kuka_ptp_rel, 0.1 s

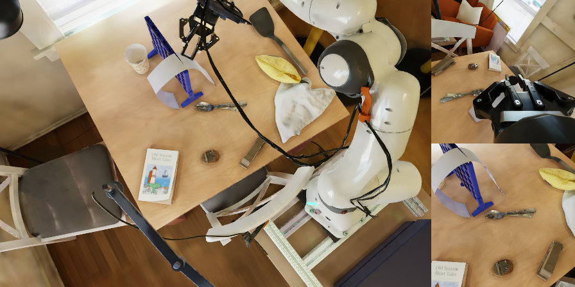R joints -31 41 33 -82 33 90 30, 619 135 321, -32 81 -49, 70 55 45, 30. Camera 161 366 1236, 19 -13 -97, -60 -80 -1

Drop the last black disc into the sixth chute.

PTP_REL {A1 0.27, A2 1.44, A3 -0.03, A4 2.02, A5 0.76, A6 -0.28, A7 2.01}
GRIP(0.1)
